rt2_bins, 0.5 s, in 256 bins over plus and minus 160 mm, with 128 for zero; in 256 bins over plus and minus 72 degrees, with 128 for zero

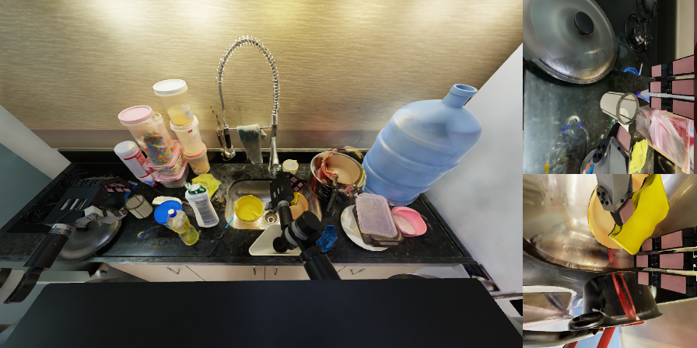R 595 -154 -7, 41 15 -90, 75 -61 24, 55, tips -27 90 163, -20 155 181, -31 169 149, -29 187 122. L 480 564 127, 54 -78 -31, -75 -62 24, 87, tips -26 -96 160, 3 -186 191, -4 -210 167, -4 -228 136. Base. Camera 110 2 724, 67 -1 -74, -1 -100 0

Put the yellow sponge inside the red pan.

0 125 117 85 126 156 117 136 128 128 128 128 128 128 128 128 128 128 128 128 128 128 128 128 128 128 74 128 128 128 128 128 128 128 128 128 128 128 128 128 128 128
